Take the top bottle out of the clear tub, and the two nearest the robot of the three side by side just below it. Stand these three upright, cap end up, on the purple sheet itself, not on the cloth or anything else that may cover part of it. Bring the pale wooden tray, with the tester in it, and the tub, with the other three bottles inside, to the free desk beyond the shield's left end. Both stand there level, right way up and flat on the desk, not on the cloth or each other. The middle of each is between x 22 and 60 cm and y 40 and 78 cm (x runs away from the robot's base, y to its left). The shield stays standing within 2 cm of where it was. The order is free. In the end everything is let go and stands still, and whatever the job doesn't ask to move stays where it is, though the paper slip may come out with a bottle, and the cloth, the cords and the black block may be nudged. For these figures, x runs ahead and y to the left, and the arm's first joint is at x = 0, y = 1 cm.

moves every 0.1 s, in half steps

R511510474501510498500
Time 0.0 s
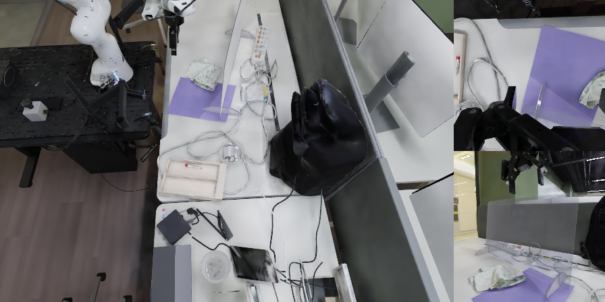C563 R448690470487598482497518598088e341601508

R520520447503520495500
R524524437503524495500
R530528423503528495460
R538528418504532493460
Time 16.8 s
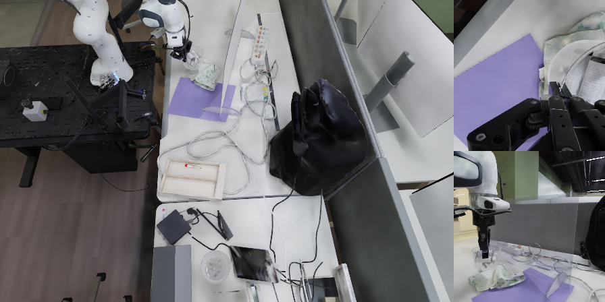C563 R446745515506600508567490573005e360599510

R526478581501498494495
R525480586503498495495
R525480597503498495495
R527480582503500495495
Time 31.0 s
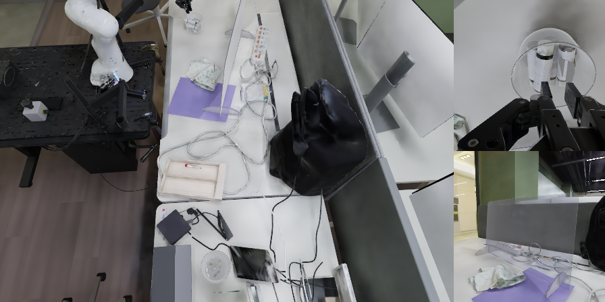C563 R444755623528594482551501586028e384619554

R500530488480502467512
R502538489476504458500
R505540491480504460500
R510538495484504465500
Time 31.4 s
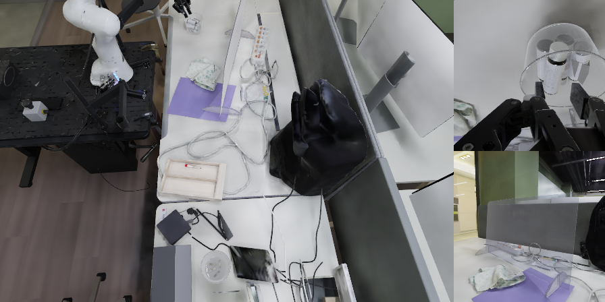C563 R442760621543585471553502585035e381622560

R522532495491502476500
R529526494495500485500
R532524494498500492500
R530522493501500494500
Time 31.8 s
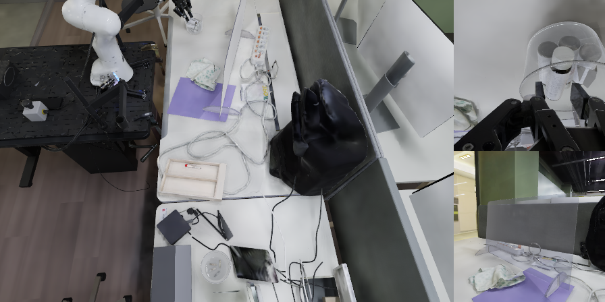C563 R445764620548581467554502584035e380626564

R524520496
R518520497
R514520499
R514520499
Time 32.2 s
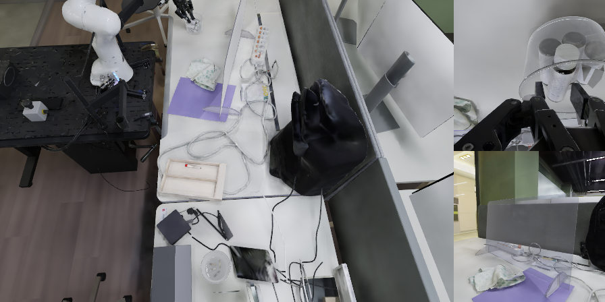C563 R447766618549580465555503584035e381628566

R516522500505496499500
R515524502505496499500
R512520503507496500500
R510516506507498500500
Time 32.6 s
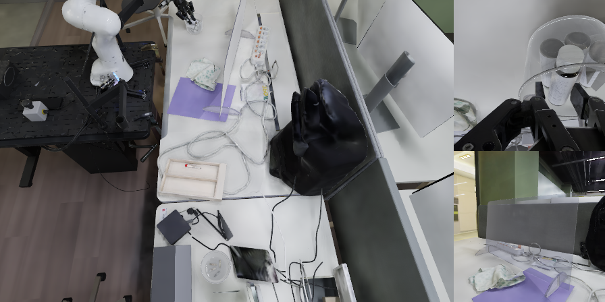C563 R448768617550580465555503584035e381629566

R508512507507498500500
R506508509506498501500
R505508508506496501500
R506508506506496501500
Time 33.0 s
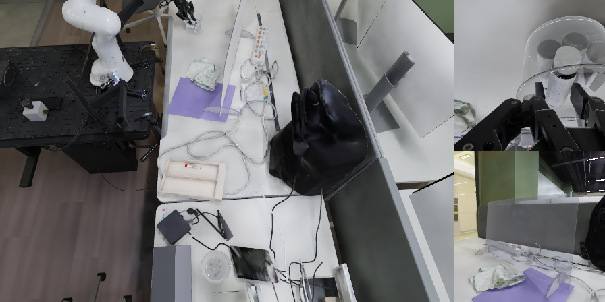C563 R449768618550580466554502584035e382629567

R505508503
R503506499
R497504498
R494502499
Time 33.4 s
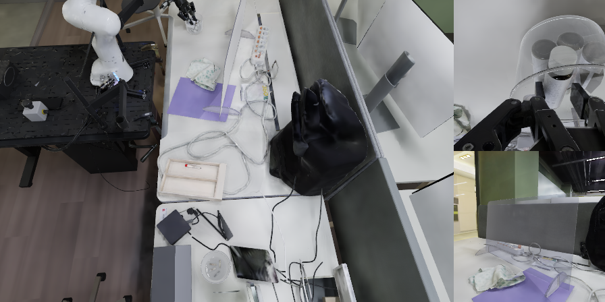C563 R450769618550581468553500585035e383630566

R492500498
R493498496
R496498495
R498496496
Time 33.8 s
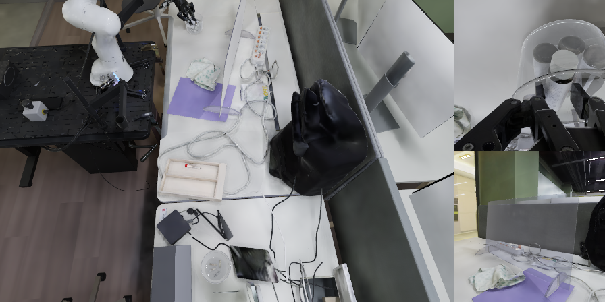C563 R449770618550581468553500585035e383630566

R498496496
R499496497
R498494499
R498494499
R498494499
R498496499
hold
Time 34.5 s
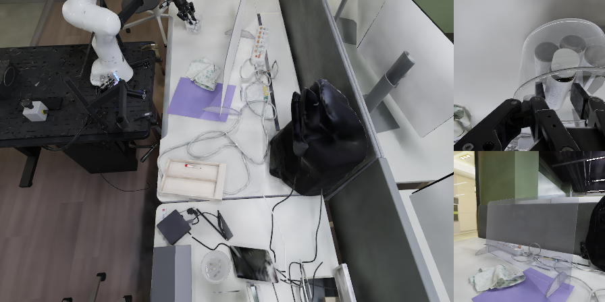C563 R449769618550581468553500585035e383629566

hold
hold
hold
R500500500500500500465
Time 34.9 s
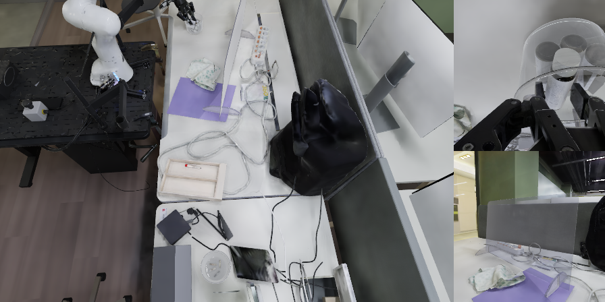C563 R449769618550581468553500585033e383629566

R502500501500500500465
R502500501500500500468
R502500501500500500477
R502500501500500500478
R502500501500500500478
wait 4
R511484502
R520466502
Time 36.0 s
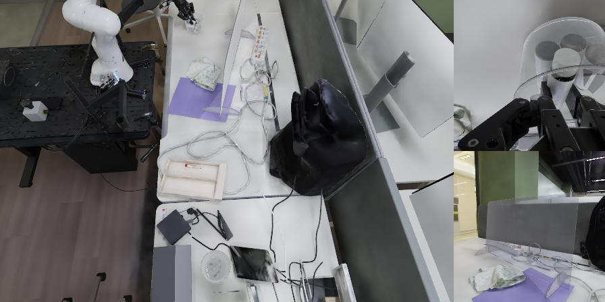C563 R449769618550581469553500585023e383629565

R521438501
R517416499
R508398472494494506490
R493388442488492512490
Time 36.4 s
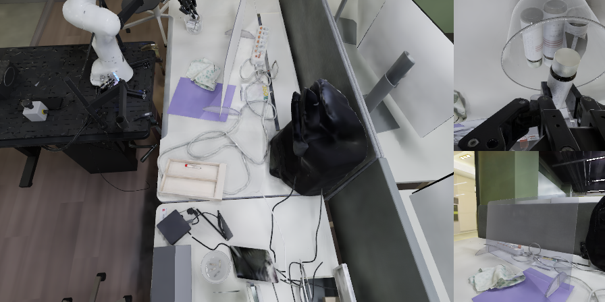C563 R454758619551581471552498585022e382624561

R482418410483484520490
R476450392481478528490
R476478401481480528490
R475496403481476531490
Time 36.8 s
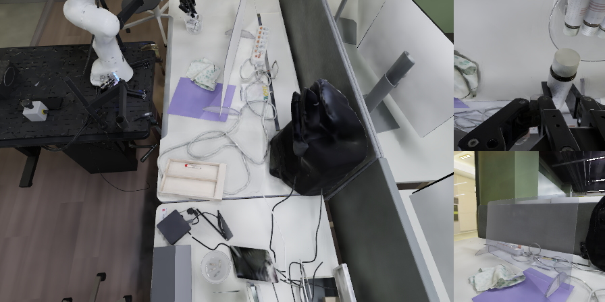C563 R454750606547583468543510590022e381615550

R474502407482474534490
R476504424487476529490
R479500419486476531490
R479498415485474533490
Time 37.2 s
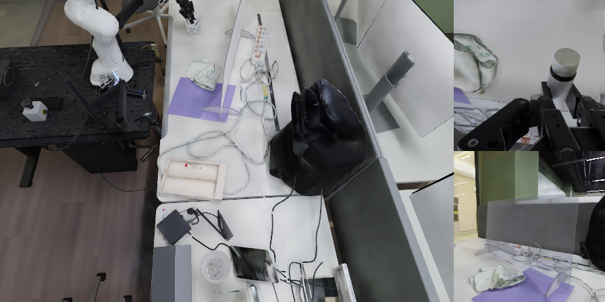C563 R452751593540585466529523593022e381612544

R479496427487476529490
R481496423487476529490
R480496418486472531490
R480498429488476528490
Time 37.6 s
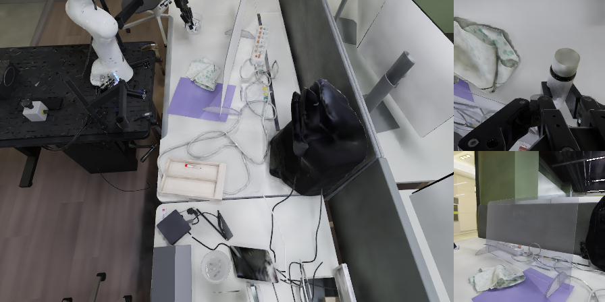C563 R451751581533587463514534593022e381609539

R481498423489476530490
R481498419488474532490
R484496430490478529490
R486496423487476529490
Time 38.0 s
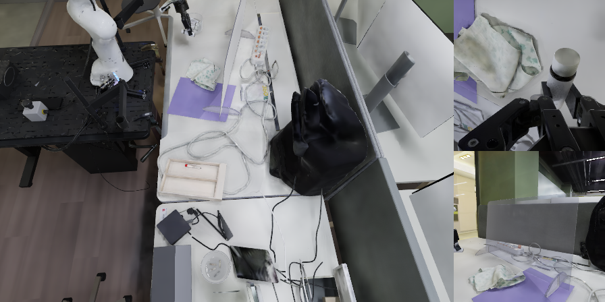C563 R450751569526588460498542591022e380607534

R486496419486474531490
R487496429488476528490
R488494423487476529490
R488492416486474531490
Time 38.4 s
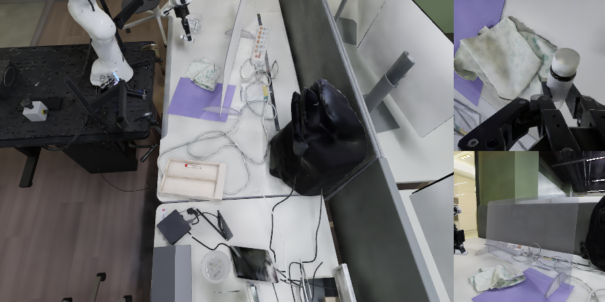C563 R449752559520588457480547586022e380606531

R489492426488478528490
R489492418485478528490
R488490411484476530490
R488490423483480527490
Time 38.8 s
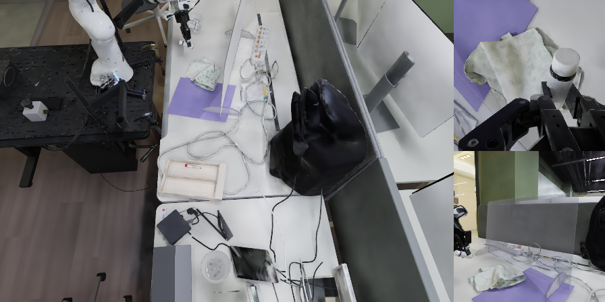C563 R449753547515587453463549579022e380605527

R490490417483478527490
R490488412482474529490
R491488422484478526490
R495488415483476527490
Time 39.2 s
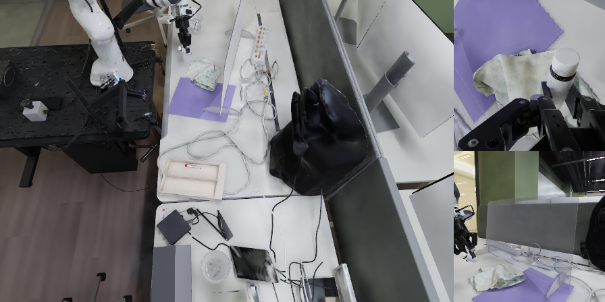C563 R447753536509585448448548571022e380605525

R497488409481472528490
R498490419483476525490
R496492414482474526490
R495494408481472528490
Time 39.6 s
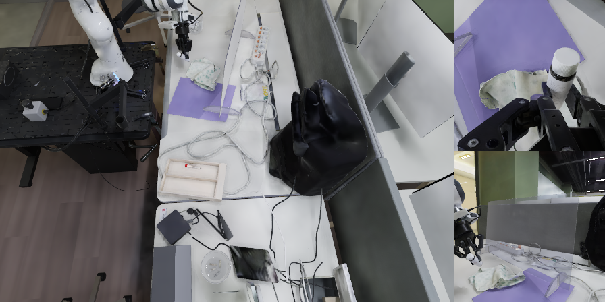C563 R446753524506582443434546559022e381605523

R497494421483476525490
R495498415483474527490
R496502411482472529490
R497502421483476525490
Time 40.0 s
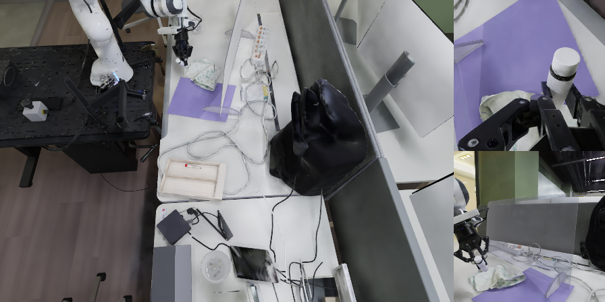C563 R444754513504578438421541546022e382605522

R495506415482476526490
R493510411481474528490
R495510422482478526490
R492514416481476528490
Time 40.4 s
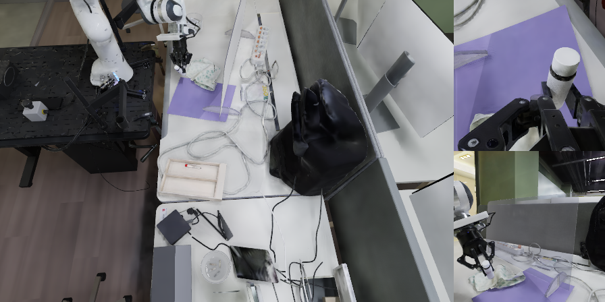C563 R442756502503574433412533533022e385605521

R493518411480474530490
R495516420482476526490
R492518416482476526490
R493520411481474528490
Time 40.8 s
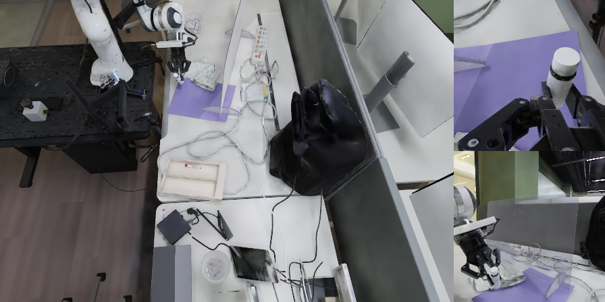C563 R440759491503568427405524519022e389607521

R495518422483478525490
R494520417482476526490
R495524413481474528490
R495520422483478525490
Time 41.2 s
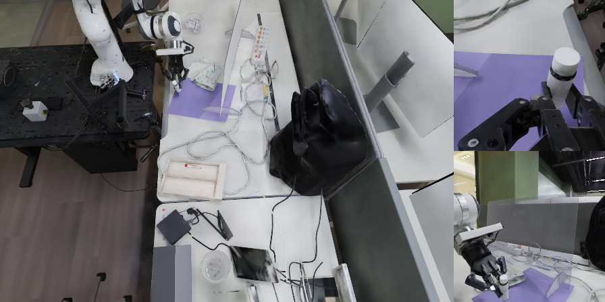C563 R437762480505563422401513504022e394610522

R497530424485480521490
R502534431489484519490
R504536435490486517490
R508532444492490514490
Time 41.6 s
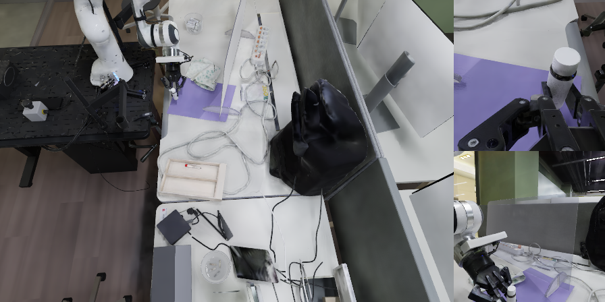C563 R434767471506559419400503495022e400614523

R516532454493494508490
R523532462495496504490
R526530469
R525528471
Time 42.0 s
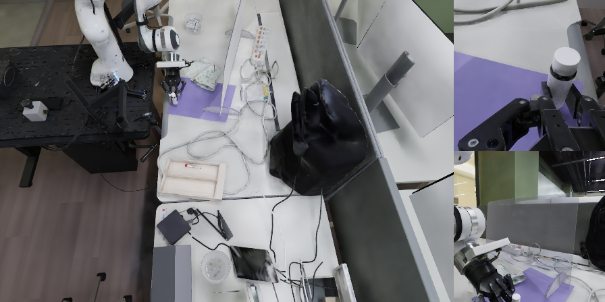C563 R434771467506558419400499492022e405617523

R524524472
R524522472
R523522474
R523520474
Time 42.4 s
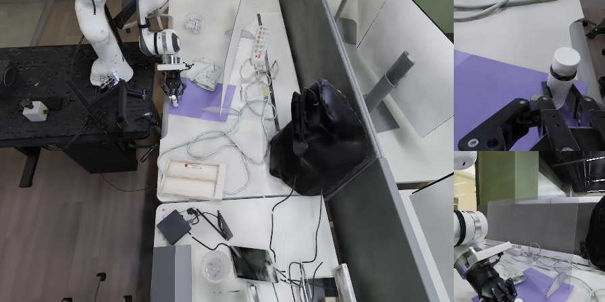C563 R434773466506558419400499491022e408620524

R523516477
R522510478
R523506481
R522504483
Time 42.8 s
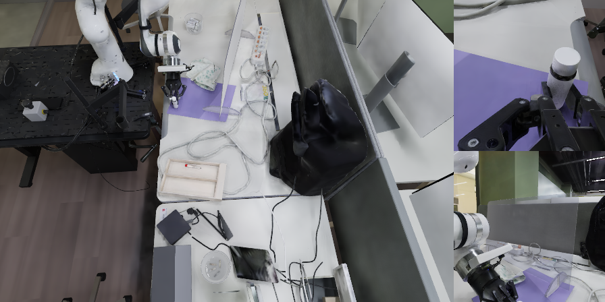C563 R434775465506558419400499492022e410621524

R522502483
R521502485
R518504485
R512504491
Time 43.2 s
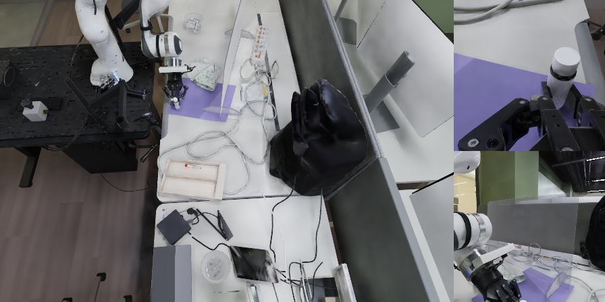C563 R436775463506557418400500492022e411622524

R505504496
hold
hold
hold
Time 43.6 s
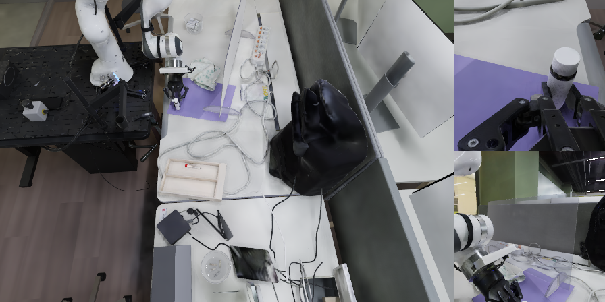C563 R437775463506557418400500493022e412623525

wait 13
R499502502497500501490
R499506502
R499512502
R498516499
R498518496
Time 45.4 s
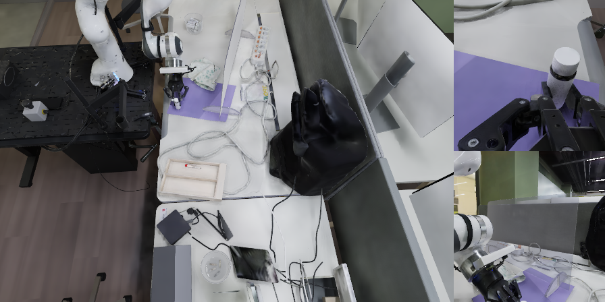C563 R437776464507557418400500492022e412623525

R499522495
R500526493
R502526492
R504530493
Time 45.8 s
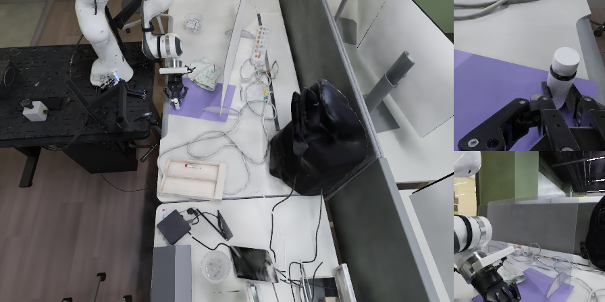C563 R436777464507557418400501492022e412624525

R500500500500500500490
hold
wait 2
R500500500500500500524
R500500500500500500524
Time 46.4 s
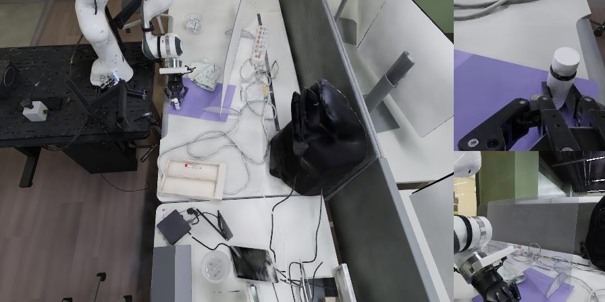C563 R436777464507557418400501492027e412624525

R500500500500500500524
R500500500500500500515
R500500500500500500505
hold
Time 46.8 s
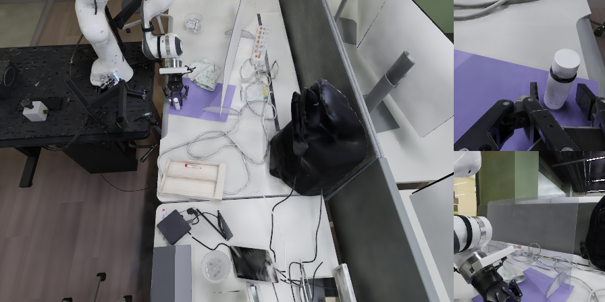C563 R436777464507557418400501492046e412623525

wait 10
R497482517
R496462533
R493428550506494506500
R488396558512490512500
R488376577518484516500
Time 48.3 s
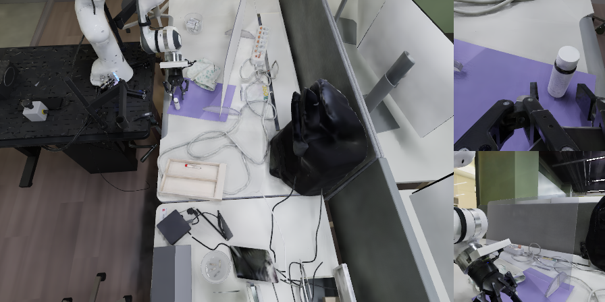C563 R438770471509561421401499488046e403617523

R486368592525480520500
R487394599525480520500
R487424602522482518500
R487452599520484517500
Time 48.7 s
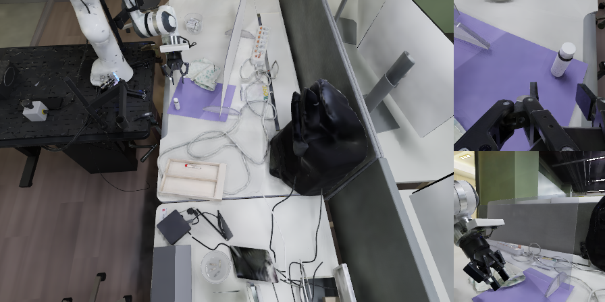C563 R439756486512571431403495478046e383604515

R486474573512488514500
R491486572512488514500
R493490577513488517500
R497490590517488518500
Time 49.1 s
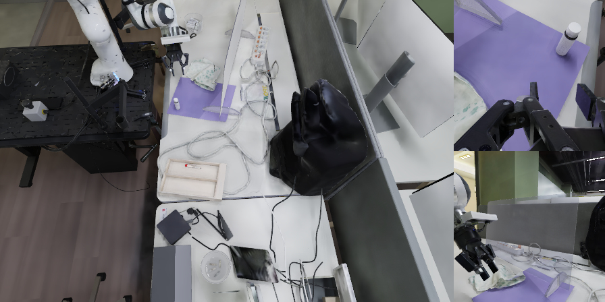C563 R439754497512576437405491470046e376602514

R499492574514490515500
R506490579515488514500
R510490583517488515500
R512490596518486516500
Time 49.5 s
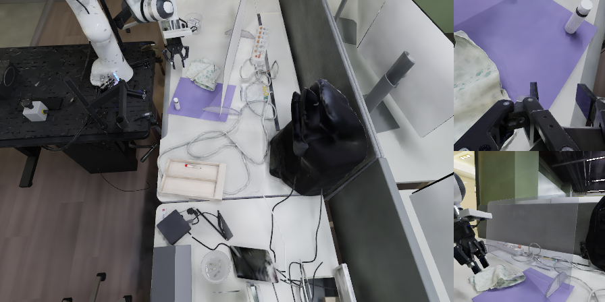C563 R439752509512582444408488464046e373601514

R512492577515490514500
R512494580515488514500
R511496586517488515500
R511496598518486516500
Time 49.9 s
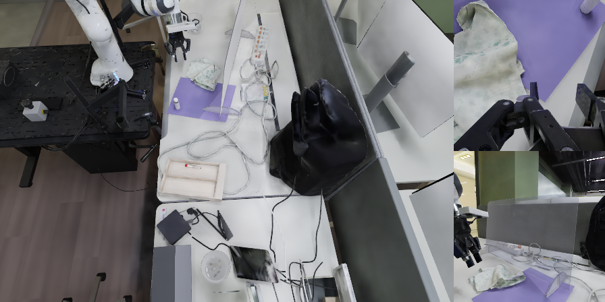C563 R441751521511587451411487457046e372601515

R511496579515488514500
R511498582515488514460
R512500589517488515460
R512500601517486518460
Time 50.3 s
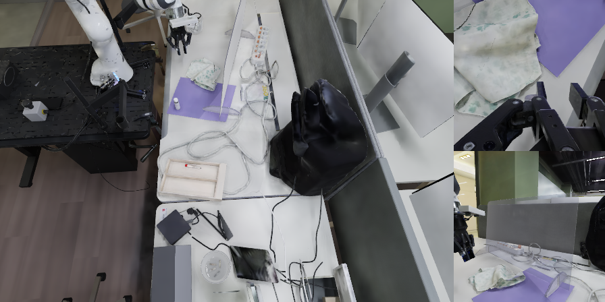C563 R442750532509591459414486450027e371601516

R511504582512488514468
R512508584514488515478
R512514589516486517488
R513516602517486518500
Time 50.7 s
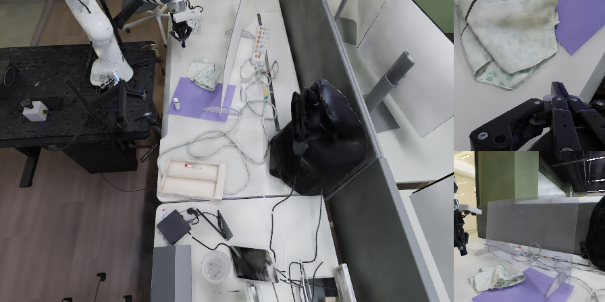C563 R443748544508594467419487444000e372601518

R512516584512488514500
R512518589514488515500
R513520594516486517500
R513522606517486518500
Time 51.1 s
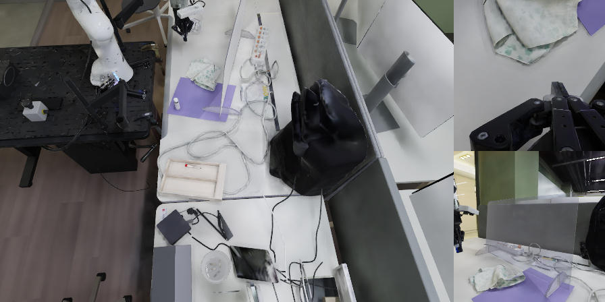C563 R444748555505596474423487437000e374602521

R513520587514488515500
R513522590514488515500
R512524596516486517500
R514524609517484518500
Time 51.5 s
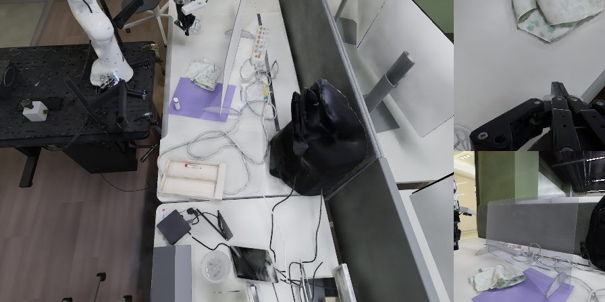C563 R446748567501598482428488432000e377604525

R511524591514488515500
R511526593514488515500
R512526596515486518500
R512526608518484520500
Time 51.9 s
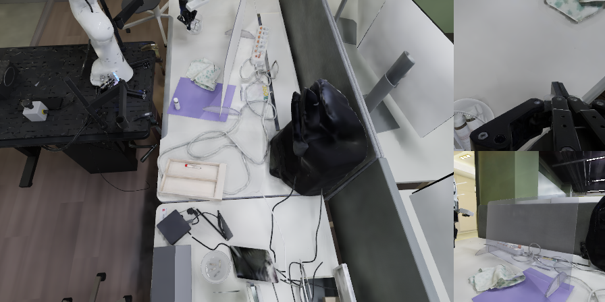C563 R447749579498599489433490426000e381606529

R510526588515488518500
R510526588515488518500
R508526591515488518500
R508524603517486522500
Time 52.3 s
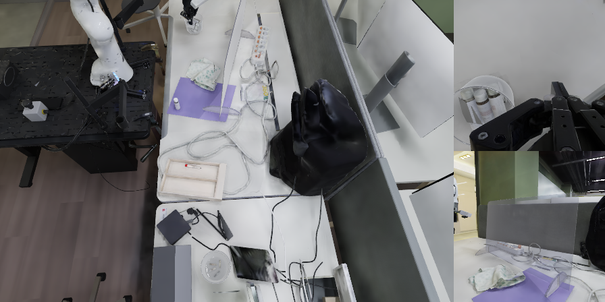C563 R449749591495600496439494421000e385608533

R507524586514488520500
R507528589514488520500
R506532590515486521500
R504532594517486522500
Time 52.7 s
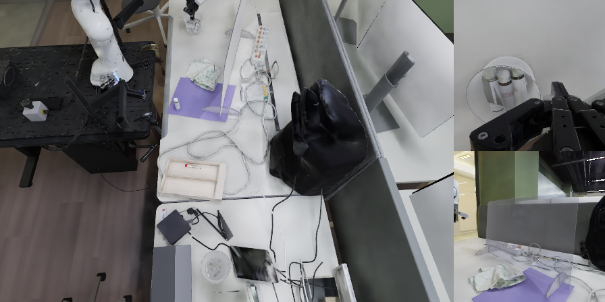C563 R451750603490599503444497417000e390612536

R503532588515488521500
R502532578514490520500
R500532566511490521500
R496532556510492518500
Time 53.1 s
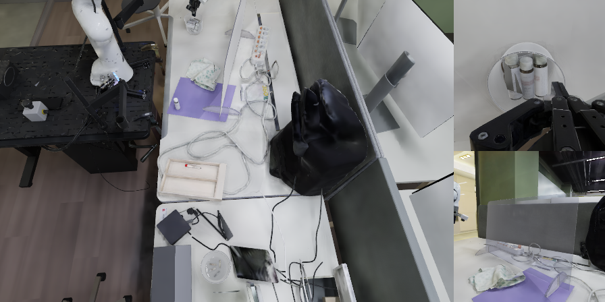C563 R452752612486599507449499414000e394616539

R496530549509494517500
R493528543507494516500
R492526540507496516500
R491524539507496516500
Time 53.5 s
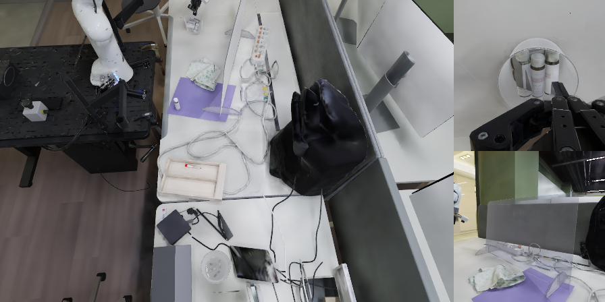C563 R453753616484598509451500413000e397618541

R489524538507496516500
R490524536507496516500
R490524529505496515500
R488522523506498513500
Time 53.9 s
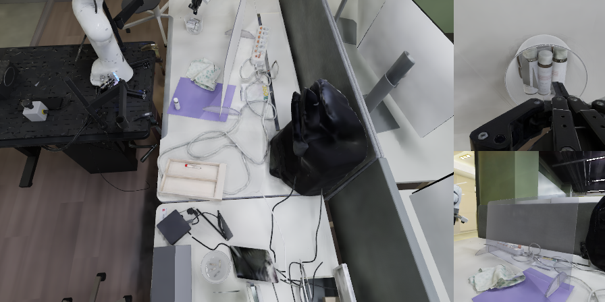C563 R453754619483598510452501412000e399619542

R489520519504498512500
R487520518504498512500
R487518518504498512500
R487518518504498512500
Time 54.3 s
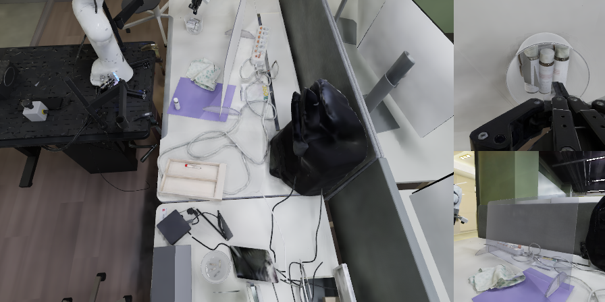C563 R453754619481598511452501412000e399620542

R490518513503500511500
R495514509502500508500
R499508506
hold
